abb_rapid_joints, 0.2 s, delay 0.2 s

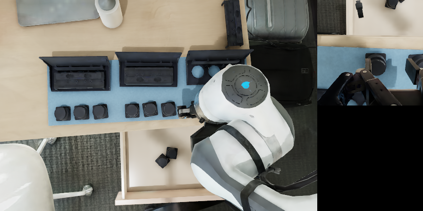R joints -21 31 25 -126 -22 150 30, 523 56 70, -7 3 -100, 14 99 2, 57. Camera 525 199 793, 6 -6 -100, -24 -97 4
MoveAbsJ [-21.3,30.9,24.5,-126.4,-22.4,149.7,29.7], vmax, fine, tool0;
g_MoveTo 56.8;

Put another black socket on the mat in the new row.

MoveAbsJ [-2.6,34.7,10.9,-138.6,-30.5,170.5,56.9], vmax, fine, tool0;
g_MoveTo 56.9;
